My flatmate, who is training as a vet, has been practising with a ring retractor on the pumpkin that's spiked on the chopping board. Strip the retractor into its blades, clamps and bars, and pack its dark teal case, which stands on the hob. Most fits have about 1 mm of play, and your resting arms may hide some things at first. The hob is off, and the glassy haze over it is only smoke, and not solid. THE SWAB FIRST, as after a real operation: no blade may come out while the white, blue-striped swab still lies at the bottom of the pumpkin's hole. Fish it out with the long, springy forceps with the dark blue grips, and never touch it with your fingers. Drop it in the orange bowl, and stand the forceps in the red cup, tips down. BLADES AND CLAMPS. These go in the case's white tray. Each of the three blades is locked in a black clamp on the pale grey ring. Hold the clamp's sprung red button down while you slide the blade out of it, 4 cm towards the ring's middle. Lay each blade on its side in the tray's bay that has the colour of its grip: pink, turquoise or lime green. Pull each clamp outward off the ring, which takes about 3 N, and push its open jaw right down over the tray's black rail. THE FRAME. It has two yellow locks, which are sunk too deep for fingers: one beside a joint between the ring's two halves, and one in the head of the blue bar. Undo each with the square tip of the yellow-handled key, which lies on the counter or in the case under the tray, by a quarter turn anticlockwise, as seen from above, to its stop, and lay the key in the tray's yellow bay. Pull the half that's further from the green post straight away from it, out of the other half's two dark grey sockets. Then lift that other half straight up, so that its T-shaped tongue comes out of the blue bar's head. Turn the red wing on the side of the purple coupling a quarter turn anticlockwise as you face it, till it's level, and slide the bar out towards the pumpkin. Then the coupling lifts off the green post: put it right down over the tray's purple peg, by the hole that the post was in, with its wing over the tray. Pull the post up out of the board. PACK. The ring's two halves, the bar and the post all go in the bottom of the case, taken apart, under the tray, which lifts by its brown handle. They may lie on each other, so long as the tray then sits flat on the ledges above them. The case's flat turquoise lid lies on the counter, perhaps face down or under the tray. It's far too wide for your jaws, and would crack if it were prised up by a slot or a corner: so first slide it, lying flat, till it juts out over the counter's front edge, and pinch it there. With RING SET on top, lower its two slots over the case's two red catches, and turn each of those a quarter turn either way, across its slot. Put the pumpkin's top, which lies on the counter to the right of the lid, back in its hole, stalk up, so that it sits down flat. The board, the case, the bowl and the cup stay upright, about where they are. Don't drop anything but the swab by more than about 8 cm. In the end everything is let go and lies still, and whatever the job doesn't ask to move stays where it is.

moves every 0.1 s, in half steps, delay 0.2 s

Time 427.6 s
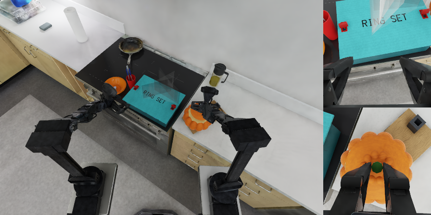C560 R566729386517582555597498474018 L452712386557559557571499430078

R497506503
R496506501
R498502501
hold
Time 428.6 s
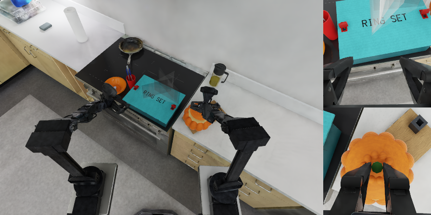C560 R565730386516582555597498475018 L452712386557559557571499430078

R500518494
R502520493
R503522490
R503522490
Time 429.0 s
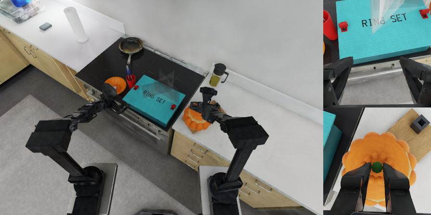C560 R565731387516582556597498474018 L452712386557559557571499430078

R502524489
R502522489
R504518488
R501514487
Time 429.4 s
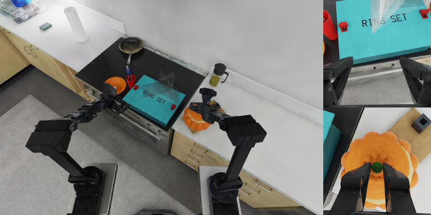C560 R565733387516581556597499474018 L452712386557559557571499430078

R502512489
R502512489
R502512489
R502512489
